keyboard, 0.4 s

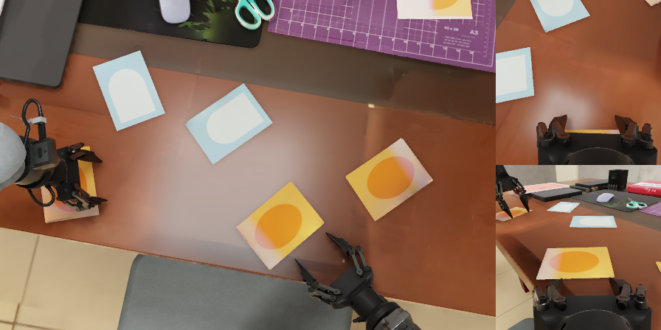R 118 1283 145, -58 44 69, 76 0 64, 74. L -270 1283 271, 42 91 7, 18 0 -98, 75. Camera 1301, 0 97 23, 100 0 0

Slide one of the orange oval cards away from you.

R> f9 L> f10
